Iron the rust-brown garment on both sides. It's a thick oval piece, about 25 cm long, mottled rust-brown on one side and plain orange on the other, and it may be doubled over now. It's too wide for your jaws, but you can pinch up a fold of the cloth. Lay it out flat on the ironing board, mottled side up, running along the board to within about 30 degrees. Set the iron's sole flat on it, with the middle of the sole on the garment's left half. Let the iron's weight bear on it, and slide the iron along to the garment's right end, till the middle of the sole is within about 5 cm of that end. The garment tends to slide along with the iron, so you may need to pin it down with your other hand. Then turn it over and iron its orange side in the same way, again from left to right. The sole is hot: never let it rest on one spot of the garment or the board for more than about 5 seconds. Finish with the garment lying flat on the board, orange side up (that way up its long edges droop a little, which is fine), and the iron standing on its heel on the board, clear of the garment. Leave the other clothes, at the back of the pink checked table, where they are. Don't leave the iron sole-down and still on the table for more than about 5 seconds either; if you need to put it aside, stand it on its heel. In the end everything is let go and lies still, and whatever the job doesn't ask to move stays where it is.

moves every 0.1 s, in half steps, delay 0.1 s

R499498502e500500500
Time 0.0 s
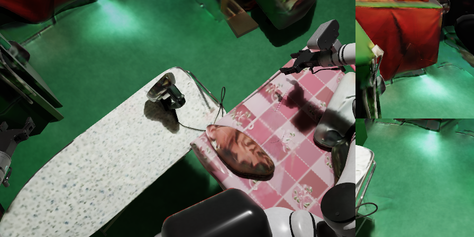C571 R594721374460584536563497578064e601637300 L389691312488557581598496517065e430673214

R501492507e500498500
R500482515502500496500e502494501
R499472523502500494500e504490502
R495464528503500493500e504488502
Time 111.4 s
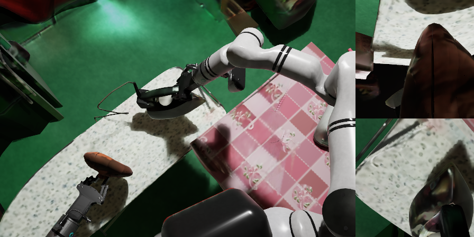C571 R497711342452587505491501400026e581630310 L445718279550521584414500552021e411654189

L535496562
L535498560503502497490
L536498563
L537498561503500497490
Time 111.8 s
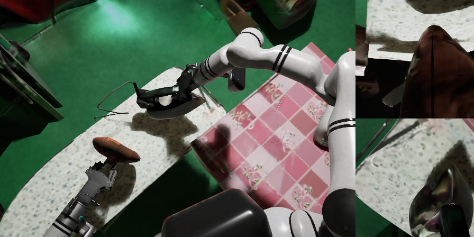C571 R497711342452587505491501400026e581630310 L452717291551519584415500552021e412656195

L537496561
L538500564503502499490
L535498560
L537498561503502497490
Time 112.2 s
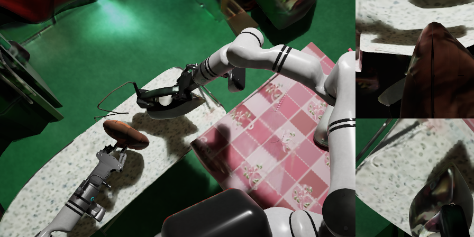C571 R497711342452587505491501400026e581630310 L458717303552516584415500552021e415660203

L538500564e531528545
L537500557503502497490
L518516514
L495530481503500499490
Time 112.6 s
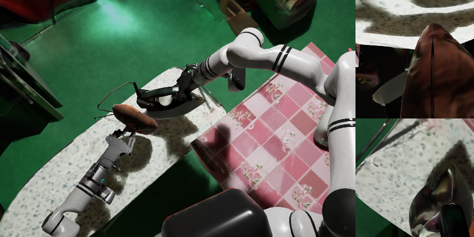C571 R497711342452587505491501400026e581630310 L464717314552513584415500553021e419665210

L480530459
L477522451
L474516452497502501490
L474518459
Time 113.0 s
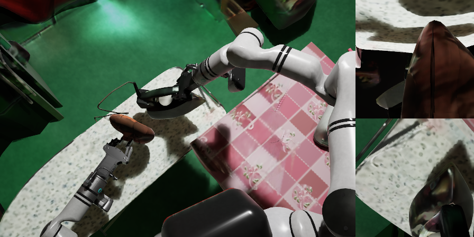C571 R497711342452587505491501400026e581630310 L460721307552512584415500553021e421667209

L477514467
L489510480
L492508484497500501490
L493508482
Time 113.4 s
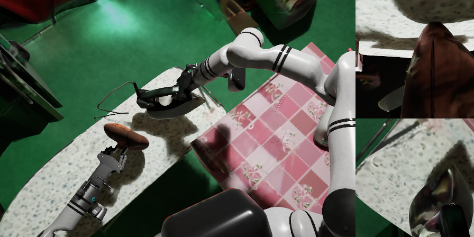C571 R497711342452587505491501400026e581630310 L457723301553513584415500553021e421666206

L489510480
L492508484
L492508484
L494506484497500501490
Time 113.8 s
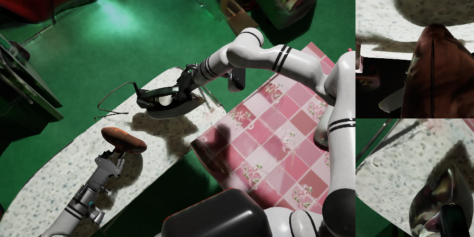C571 R497711342452587505491501400026e581630310 L455723298552514584415500553021e420666205

L492508484
L494508489
L499506493
L501504498
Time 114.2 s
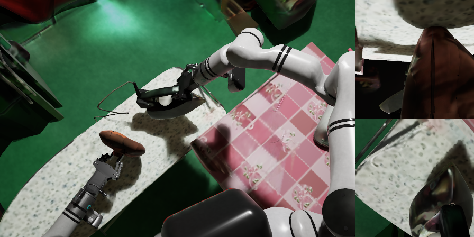C571 R497711342452587505491501400026e581630310 L454724296552515584415500553021e420666203

L501504498
L501504498
L503502497
hold
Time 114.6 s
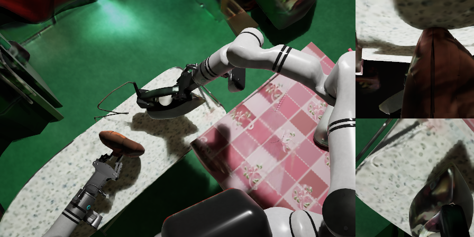C571 R497711342452587505491501400026e581630310 L453724296552515584415500553021e420666203

hold
hold
hold
L490506483499500502490
L478512465497500503490
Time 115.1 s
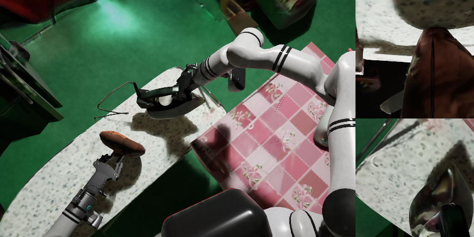C571 R497711342452587505491501400026e581630310 L453725296552515584415500553021e420666203

L481508473
L481506477
L484504476
L483508473
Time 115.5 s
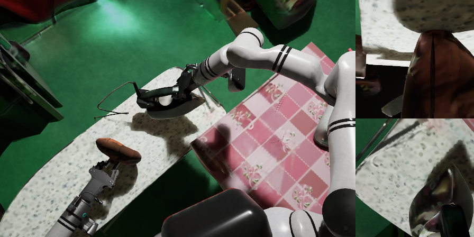C571 R497711342452587505491501400026e581630310 L450726290552517584415500553021e419665201

L494502484
L495502487500500500490
L493502486
L491504485497500501490
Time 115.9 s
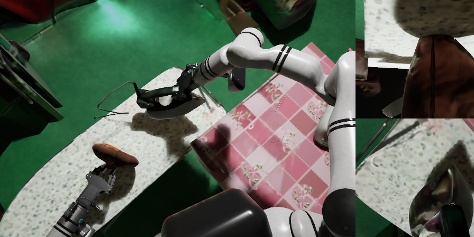C571 R497711342452587505491501400026e581630310 L448728286552517584415500553021e420666200

L492502488e493494495
L490502487
L488500488
L492498492
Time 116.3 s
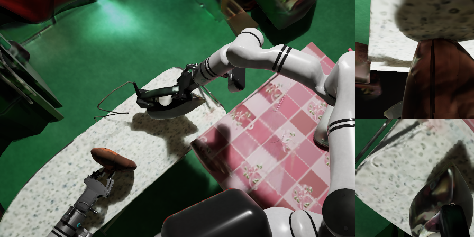C571 R497711342452587505491501400026e581630310 L446729283552519583415500553021e420666199

L497498497
hold
hold
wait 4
L509466515
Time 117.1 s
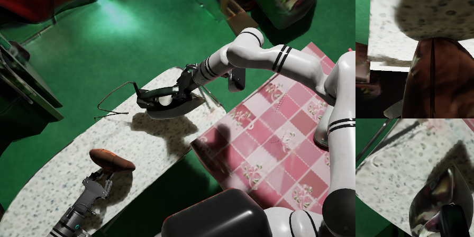C571 R497711342452587505491501400026e581630310 L446728283552519583415500553021e419665198

L517434527
L518446545
L519482553
L534490560
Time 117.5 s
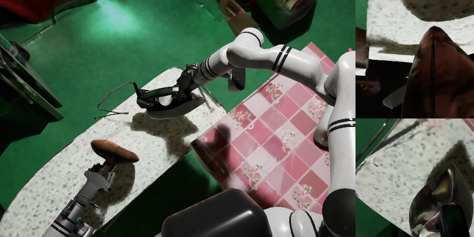C571 R497711342452587505491501400026e581630310 L450720289552518584415501553021e414659196

L538488564504500500490
L540494565
L542496565
L524496541
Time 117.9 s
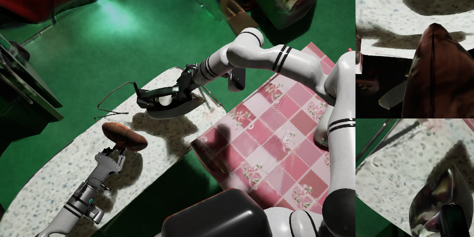C571 R497711342452587505491501400026e581630310 L458719303551518584415500552021e416661203

L526498541503502499490
L532504553
L544498562
L527520535
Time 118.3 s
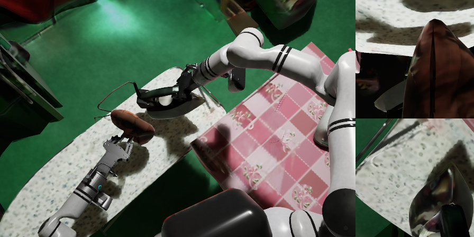C571 R497711342452587505491501400026e581630310 L463719311552517584415500553021e419664209

L508546512
L498550488
L499536478
L486524466
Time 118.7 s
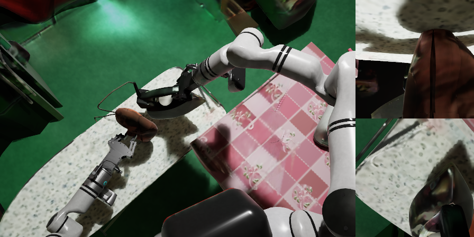C571 R497711342452587505491501400026e581630310 L463727312552517584415500552021e425669214

L480516459
L488508471
L485510474497500501490
L482510471
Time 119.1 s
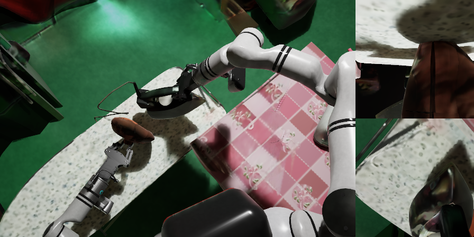C571 R497711342452587505491501400026e581630310 L460729306552515584415500553021e427671213

L478512469497500503490
L486510481
L489508485
L492508484
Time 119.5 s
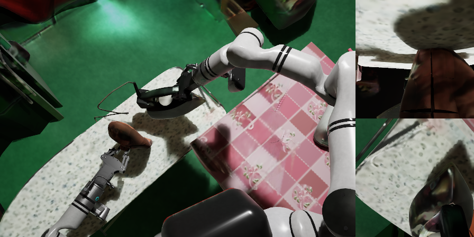C571 R497711342452587505491501400026e581630310 L457730302552517584415501553021e426670211

L490510483
L491508485497500503490
L495504487e491496490
L489506485
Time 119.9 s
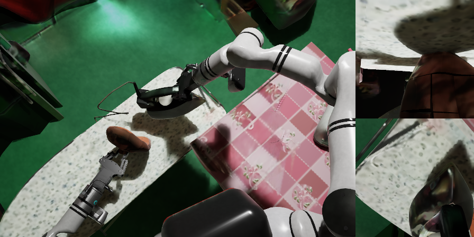C571 R497711342452587505491501400026e581630310 L456731299552518584415501553021e425670209

L488506486
L494504493
hold
hold
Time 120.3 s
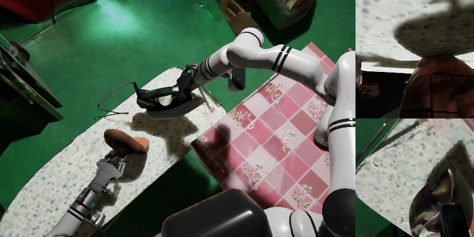C571 R497711342452587505491501400026e581630310 L454732297551519584415500552021e425670208

hold
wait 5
L492508488497500503490
L486518477493500506490
L478526469491500507490
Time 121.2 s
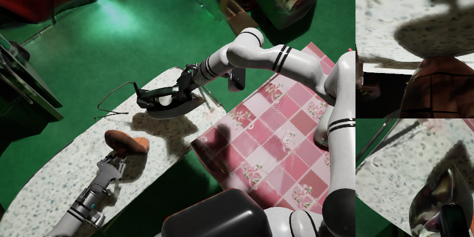C571 R497711342452587505491501400026e581630310 L454733296552520583415500553021e424670208

L477526471491500507490
L480528474489500506490
L481530477489498506490
L486520486493498506490
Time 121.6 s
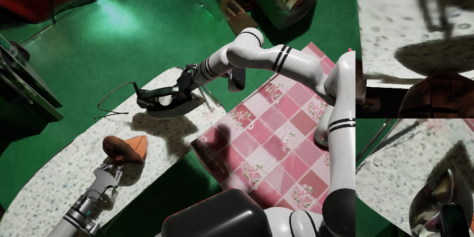C571 R497711342452587505491501400026e581630310 L451738291551528581415500553021e422668205

L489518489493500506490
L491520490491500505490
L491520490491500505490
L494512493
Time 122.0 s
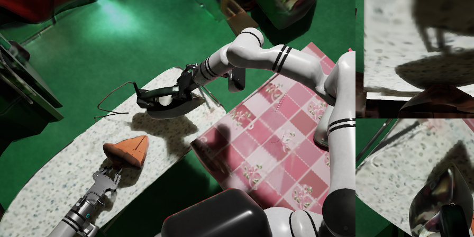C571 R497711342452587505491501400026e581630310 L449742288550534580415500553021e421667204

L495514496496500505490
L496514498494500504490
L497516497494500504490
L493516497494500504490
